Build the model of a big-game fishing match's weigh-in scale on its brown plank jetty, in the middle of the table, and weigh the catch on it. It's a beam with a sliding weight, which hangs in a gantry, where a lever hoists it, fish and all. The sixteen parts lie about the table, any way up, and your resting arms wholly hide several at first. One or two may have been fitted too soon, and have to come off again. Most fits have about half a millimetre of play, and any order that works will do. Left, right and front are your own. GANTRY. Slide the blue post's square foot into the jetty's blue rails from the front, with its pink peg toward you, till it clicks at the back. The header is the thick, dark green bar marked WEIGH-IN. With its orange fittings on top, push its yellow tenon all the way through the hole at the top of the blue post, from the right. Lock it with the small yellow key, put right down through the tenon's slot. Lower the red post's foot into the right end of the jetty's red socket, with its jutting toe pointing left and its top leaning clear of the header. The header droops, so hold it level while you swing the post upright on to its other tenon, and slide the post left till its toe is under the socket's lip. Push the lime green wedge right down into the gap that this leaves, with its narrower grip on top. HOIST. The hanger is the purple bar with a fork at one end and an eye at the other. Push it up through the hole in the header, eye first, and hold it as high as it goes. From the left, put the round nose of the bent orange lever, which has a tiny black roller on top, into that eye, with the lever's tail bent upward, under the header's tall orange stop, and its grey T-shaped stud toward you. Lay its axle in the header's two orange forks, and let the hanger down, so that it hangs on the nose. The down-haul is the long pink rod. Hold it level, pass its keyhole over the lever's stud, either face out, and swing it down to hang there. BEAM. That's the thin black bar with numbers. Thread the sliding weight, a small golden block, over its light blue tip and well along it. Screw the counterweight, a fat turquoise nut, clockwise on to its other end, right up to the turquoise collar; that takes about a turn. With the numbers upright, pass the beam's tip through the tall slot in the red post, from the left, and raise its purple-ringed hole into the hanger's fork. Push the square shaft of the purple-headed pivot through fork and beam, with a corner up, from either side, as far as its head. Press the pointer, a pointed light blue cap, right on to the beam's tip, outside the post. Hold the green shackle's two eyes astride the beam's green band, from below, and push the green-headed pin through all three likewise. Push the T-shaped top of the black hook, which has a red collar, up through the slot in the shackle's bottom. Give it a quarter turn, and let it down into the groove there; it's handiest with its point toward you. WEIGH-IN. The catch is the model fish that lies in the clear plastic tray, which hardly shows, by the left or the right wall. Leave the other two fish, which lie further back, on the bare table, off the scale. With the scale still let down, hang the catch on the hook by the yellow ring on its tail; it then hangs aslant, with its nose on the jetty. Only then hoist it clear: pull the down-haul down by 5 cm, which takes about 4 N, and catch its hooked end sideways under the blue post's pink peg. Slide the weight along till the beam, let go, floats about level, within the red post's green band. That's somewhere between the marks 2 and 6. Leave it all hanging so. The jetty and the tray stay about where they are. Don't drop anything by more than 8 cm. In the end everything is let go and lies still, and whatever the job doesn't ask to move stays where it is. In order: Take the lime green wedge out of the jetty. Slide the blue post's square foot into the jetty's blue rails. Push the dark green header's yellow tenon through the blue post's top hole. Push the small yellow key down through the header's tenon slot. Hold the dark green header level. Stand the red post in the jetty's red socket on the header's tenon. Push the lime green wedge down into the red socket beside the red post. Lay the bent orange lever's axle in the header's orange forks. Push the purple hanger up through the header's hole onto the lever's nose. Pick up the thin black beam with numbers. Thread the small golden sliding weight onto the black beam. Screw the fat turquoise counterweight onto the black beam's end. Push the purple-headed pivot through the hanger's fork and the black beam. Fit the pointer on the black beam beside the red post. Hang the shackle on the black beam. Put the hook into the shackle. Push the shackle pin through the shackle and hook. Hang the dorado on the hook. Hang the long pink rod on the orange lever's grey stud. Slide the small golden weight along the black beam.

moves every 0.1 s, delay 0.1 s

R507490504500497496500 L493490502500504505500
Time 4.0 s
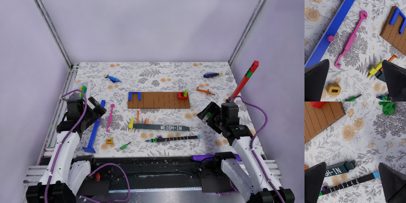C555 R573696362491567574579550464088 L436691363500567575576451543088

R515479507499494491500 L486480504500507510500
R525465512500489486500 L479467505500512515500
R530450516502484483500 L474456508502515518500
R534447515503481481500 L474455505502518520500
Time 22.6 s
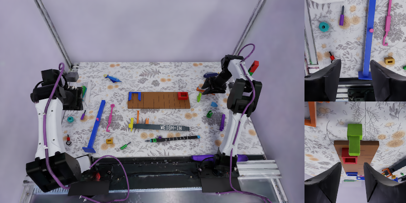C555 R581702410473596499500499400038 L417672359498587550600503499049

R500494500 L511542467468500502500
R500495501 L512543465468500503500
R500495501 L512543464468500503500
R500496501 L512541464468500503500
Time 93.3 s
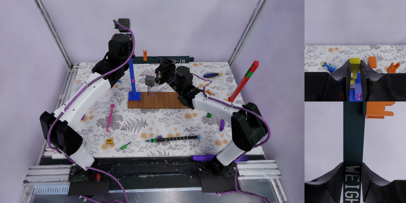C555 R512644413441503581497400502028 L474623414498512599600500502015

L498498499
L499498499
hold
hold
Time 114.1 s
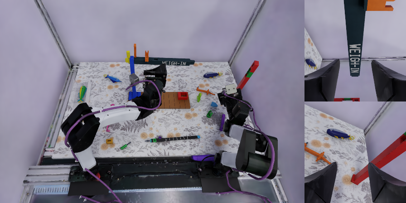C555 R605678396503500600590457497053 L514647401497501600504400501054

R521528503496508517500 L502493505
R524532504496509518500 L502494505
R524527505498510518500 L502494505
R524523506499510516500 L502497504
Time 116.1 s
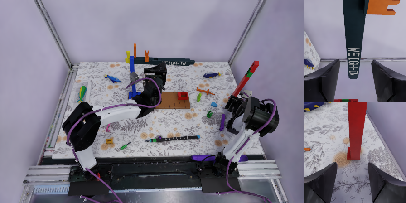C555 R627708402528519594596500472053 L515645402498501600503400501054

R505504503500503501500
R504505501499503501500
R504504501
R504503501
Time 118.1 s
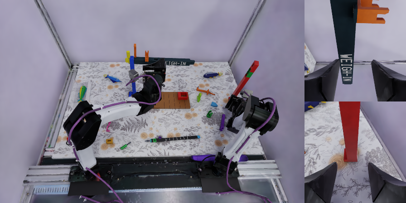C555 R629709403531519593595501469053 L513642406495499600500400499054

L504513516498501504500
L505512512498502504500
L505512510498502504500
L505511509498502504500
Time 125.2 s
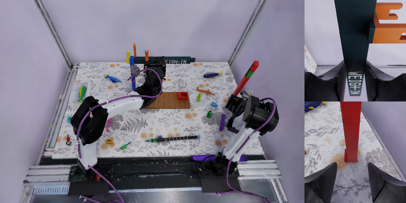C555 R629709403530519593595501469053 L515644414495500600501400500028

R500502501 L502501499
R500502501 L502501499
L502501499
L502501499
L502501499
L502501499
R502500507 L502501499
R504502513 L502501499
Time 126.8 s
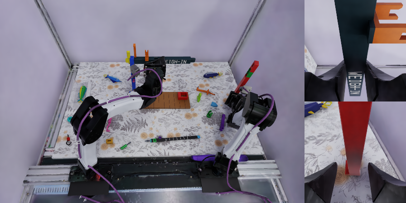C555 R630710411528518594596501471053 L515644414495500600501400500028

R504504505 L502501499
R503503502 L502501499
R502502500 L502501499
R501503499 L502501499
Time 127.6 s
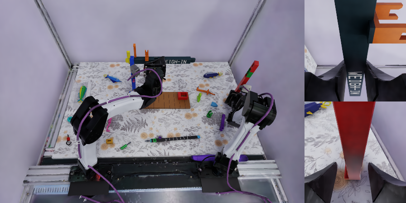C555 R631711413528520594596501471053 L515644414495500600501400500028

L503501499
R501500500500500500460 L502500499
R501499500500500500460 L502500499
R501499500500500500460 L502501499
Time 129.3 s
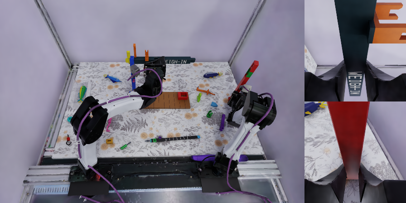C555 R631711413529520594595501470020 L515644414495500600501400500028

R478470508501497500490 L502500499
R466470514503495499490 L502501499
R458476518504495499490 L502500499
R468484514503496499490 L502500499
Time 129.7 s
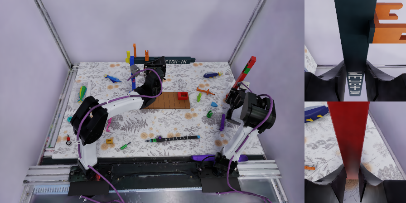C555 R621707415524523594597502475020 L515644414495500600501400500028

R470481511505498499490 L502501499
R471476511507499499490 L502500499
R465472512508498499490 L502501499
R469472511508498498490 L502500499
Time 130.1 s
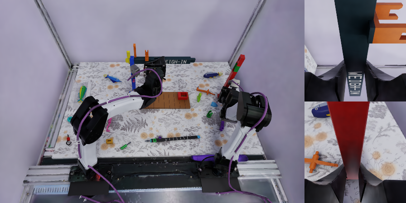C555 R610708418519525595598502480020 L515644414495500600501400500028

R469472508508498499490 L502500499
R470474506508499499490 L502500499
R462474506508498500490 L502501499
R468475505508498500490 L502500499
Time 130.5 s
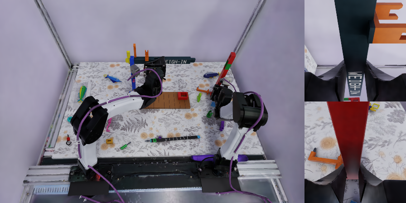C555 R598706420514523596599502485020 L515644414495500600501400500028

R469475502508498500490 L502501499
R470475500508499500490 L502500499
R463475499508498500490 L503500499
R467476499507498501490 L502501499
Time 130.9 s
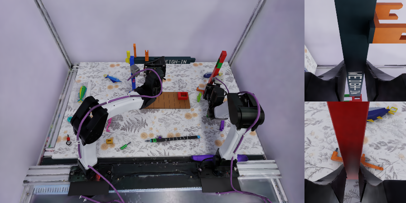C555 R586704421509522597599503490020 L515644414495500600501400500028

R469477496507498501490 L502500499
R470478494507499501490 L502500499
R463478492507498502490 L502500499
R468480492506498502490 L502500499
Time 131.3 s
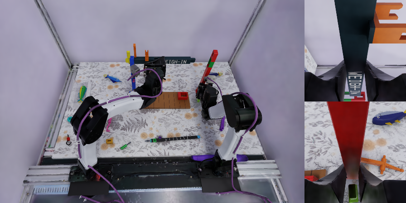C555 R574702420504520598600503495020 L515644414495500600501400500028

R471481490506499502490 L502500499
R477482489506500502490 L502500499
R477483488506500502490 L502500499
R477484488505499502490 L502500499
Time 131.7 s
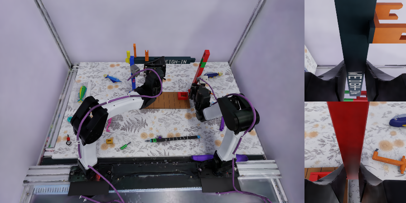C555 R564700418501518598600504498020 L515644414495500600501400500028

R481484490505499502490 L503500499
R486485492505499502490 L502500499
R492488493505501502490 L503500499
R496490493505501502490 L502500499
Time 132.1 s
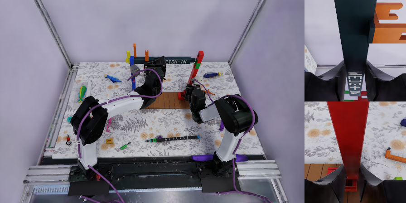C555 R557700416497518598600505502020 L515644414495500600501400500028

R495491493505501502490 L502500499
R495493493505500502490 L502500499
R494493494505500502490 L502500499
R494495494505500502490 L502500499
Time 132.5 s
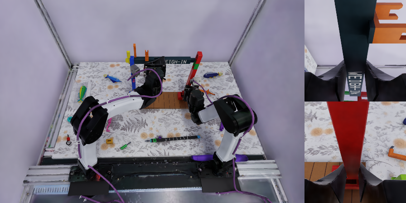C555 R555700415497517598600505502020 L515644414495500600501400500028

R495495495505500502490 L502500499
R496495495505500501490 L502500499
R497494495504499501490 L502500499
R497494495504499500490 L502500499
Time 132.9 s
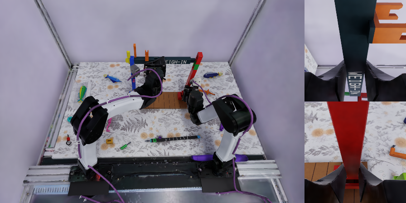C555 R555700415498517599600507501020 L515644414495501600501400501028

R497494496504499500490 L502500499
R498494496504499500490 L502500499
R498494497504499500490 L502500499
R498494498503499500490 L502500499
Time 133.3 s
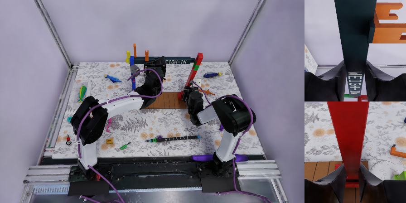C555 R555700414498515599600508501020 L515644414495501600501400501028

R499495500 L502500499
R500497500 L502500499
R502499501 L502500499
R502500500 L502500499
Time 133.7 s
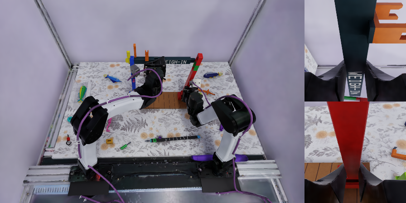C555 R554699414497513599600507502020 L515644414495501600501400501028

L502500499
L502500499
L502500499
R502502499 L502500499
R502503499 L502500499
R502503499 L502500499
R502501500 L502500499
L502500499
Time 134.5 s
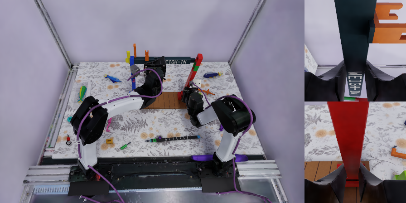C555 R554699413497513599600507502020 L515644414495501600501400501028

L502500499
L502500499
L502500499
L502500499
L502500499
L502500499
R500502500 L502500499
R500503500 L502500499
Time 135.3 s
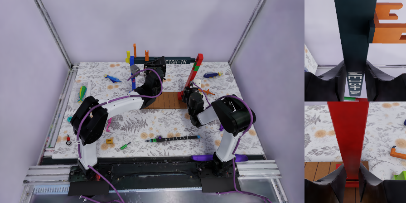C555 R554699413497513599600507502020 L515644414495501600501400501028

R500505500 L502500499
R501507500 L502500499
R500508500 L502500499
R500508499 L502500499
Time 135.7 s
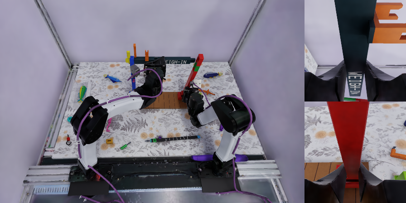C555 R555699413497512599600507502020 L515644414495501600501400501028

R499507499 L502500499
R499506498498500499490 L502500499
R499507499496500499490 L502500499
R499508500495500499490 L502500499
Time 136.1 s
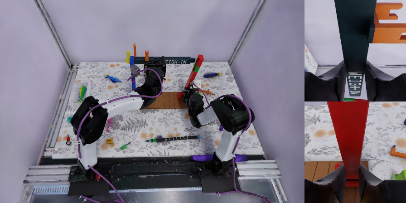C555 R555700413497512599600507502020 L515644414495501600501400501028

R500509501493500500490 L502500499
R499509503493500500490 L502500499
R499510503493500500490 L502500499
R498511503494500500490 L502500499
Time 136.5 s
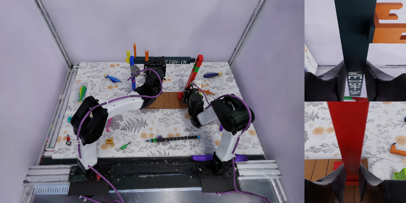C555 R555702413497516599600507502020 L515644414495501600501400501028

R498512503495500500490 L502500499
R498514503495500500490 L502500499
R498516503495500499490 L502500499
R498518503495500499490 L502500499
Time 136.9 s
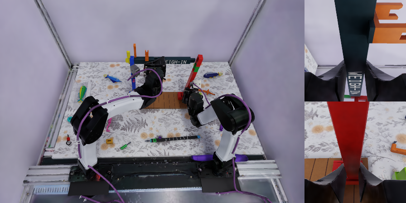C555 R555703414497517598600508502020 L515644414495501600501400501028

R498515502496500499490 L502500499
R498512502496500500490 L502500499
R498509502497500500490 L502500499
R498508502497500500490 L502500499
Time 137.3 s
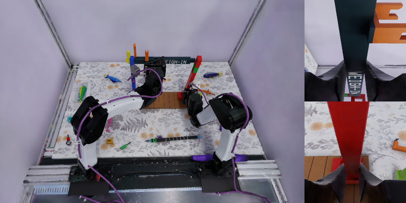C555 R555705414497518598600507502020 L515644414495501600501400501028

R499508502497500499490 L502500499
R499508502497500499490 L502500499
R499507502 L502500499
R499505502 L502500499
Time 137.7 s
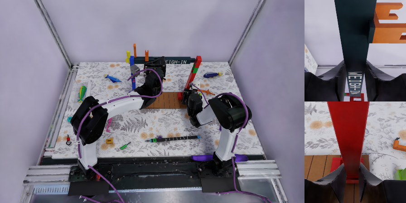C555 R555707414497519598600507502020 L515644414495501600501400501028

R499502501 L502500499
L502500499
L502500499
L501499498
L501499498500503499490
L500499497500503499490
L499499496500504499490
L499499496500504499490
L499499496500504499490
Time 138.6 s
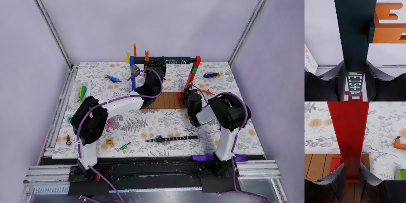C555 R554707414497520598600507502020 L515645414495500600502400501028

L499499496500504499490
L499499496500504499490
L499499496500504499490
L499499497500504499490
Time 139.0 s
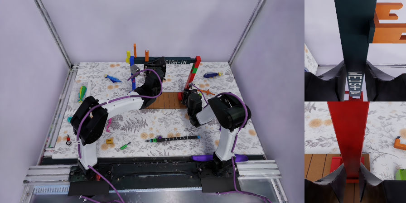C555 R554707414497520598600507502020 L515645414496500600502400500028

L499499497500503499490
L499499497499503499490
L499498496499504499490
L499498495500505498490
L499498495500505498490
L499498495499505498490
L499498496499504498490
L499498497499504498490
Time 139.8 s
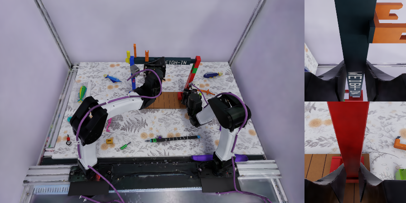C555 R554707414497520598600507502020 L515645414497500600502400500028

L499498497499504498490
L499498497499504498490
L499498497499504498490
L499498497499504498490
L499497496500504498490
L499497496500504497490
L499497496499504498490
L499497496499504498490
L499497496499504498490
L499497496499504497490
L499497496499504497490
L499497496500504497490
L499497496499504498490
L499497496499504498490
L499497496499505497490
L499496495499505497490
L499496495500505497490
L499496495500505497490
L499496496500504497490
L499496496500504497490
L499496496500504497490
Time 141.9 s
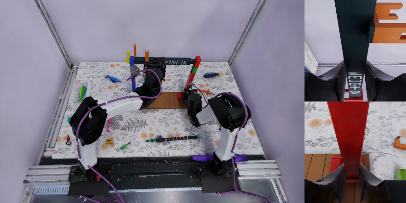C555 R554707414497520598600507502020 L515645413497500600502400501028

L499496496500504497490
L499496496500504497490
L499496496500504497490
R500500501499500500514 L499496496500504497490
R500500501499500500510 L499496496500504497490
R500500501499500500510 L499496497500504497490
L499496496500504497490
L499496496500504497490
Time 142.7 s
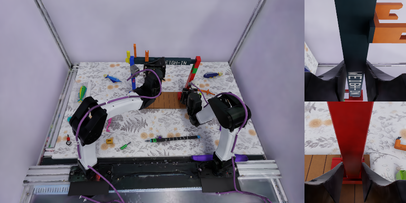C555 R554707414497521598600507502030 L515645413497500600502400500028

L499496496500504497490
L499496496500504497490
L499496496500504497490
L499496496500504497490
L499496497500504497490
L499496496500504497490
L499496496500504497490
L499496496500504497490
L499496496500504497490
L499496496500504497490
L499496496500504497490
L499496496500504497490
L499496497500504497490
L499496497500504497490
R500490499501500499506 L499496496500504497490
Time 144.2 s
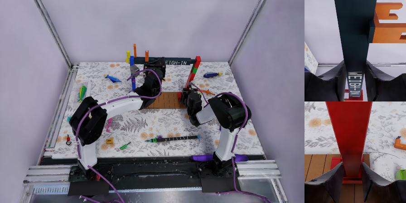C555 R554707414497521598600507502030 L515645413497500600502400500028

R500482499501500498506 L499496496500504497490
R499471499501500497505 L499496496500504497490
R499466498500500495500 L499496496500504497490
R499468498498501493500 L499496496500504497490
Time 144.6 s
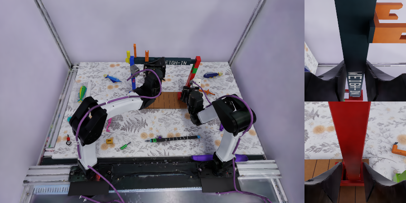C555 R555698414496518598600508502036 L515645413497500600502400500028

R499471500498501492500 L499496496500504497490
R498482502497501493500 L499496496500504497490
R498495502497501494500 L499496496500504497490
R499503502496501495500 L499496496500504497490
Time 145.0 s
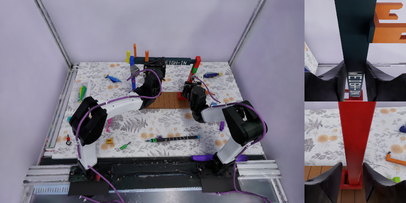C555 R555690413497517598600505502036 L515645413497500600502400500028

R499504502497501496500 L499496496500504497490
R498501503498501496500 L499496496500504497490
R497499504500501497500 L499496496500504497490
R497498504 L499496496500504497490
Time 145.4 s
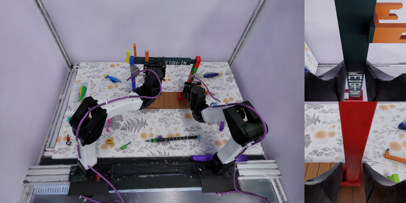C555 R555691413498520598600502502036 L515645413497500600502400500028

R498499503 L499496496500504497490
R500502502 L499496496500504497490
R501504501 L499496496500504497490
R500505500 L499496496500504497490
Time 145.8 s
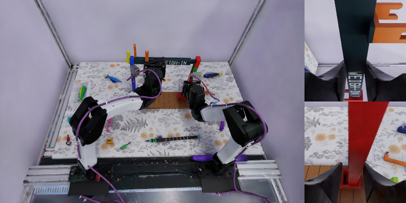C555 R555690414499519598600501501036 L515645413497500600502400500028

R500503500 L499496496500504497490
L499496496500504497490
L499496496500504497490
L499496496500504497490
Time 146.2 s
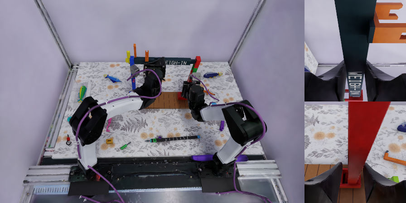C555 R555691414499519598600501501036 L515645413497500600502400500028

R497499500 L499496497500504497490
R495499500 L499496496500504497490
R492499500 L499496496500504497490
R491499501 L499496496500504497490
R491499501 L499496497500504497490
R489499501 L499496496500504497490
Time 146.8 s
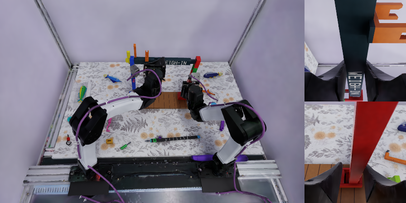C555 R554691414501519598600500499036 L515645413497500600502400500028

R487499501 L499496496500504497490
R485499501500497502500 L499496496500504497490
R483499501500496502500 L499496496500504497490
R480498500500495502500 L499496496500504497490
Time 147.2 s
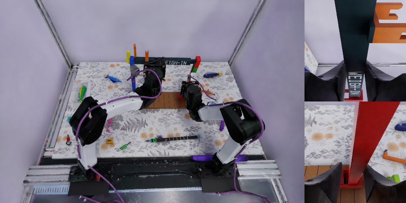C555 R554691414504519598600499496036 L515645413497500600502400500028

R478498500500495502500 L499496496500504497490
R476498500500494503500 L499496497500504497490
R476498500500493503500 L499496497500504497490
R476498500500492504500 L499496496500504497490
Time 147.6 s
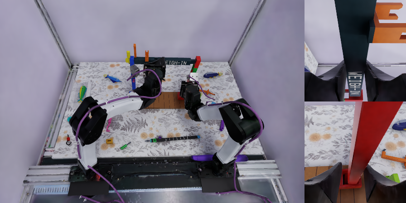C555 R554691414508519598600498493037 L515645413497500600502400500028

R475498500500491504500 L499496496500504497490
R475498500500491504500 L499496496500504497490
R475498500500491504500 L499496496500504497490
R475498500500491504500 L499496497500504497490
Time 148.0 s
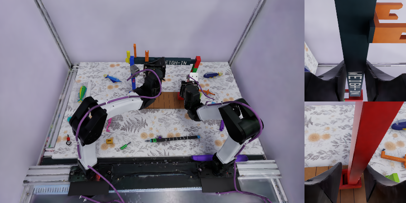C555 R554691414508519598600497492037 L515645413497500600502400500028

R500500500500500500500 L499496496500504497490
L499496496500504497490
L499496497500504497490
L499496496500504497490
L499495496500504496490
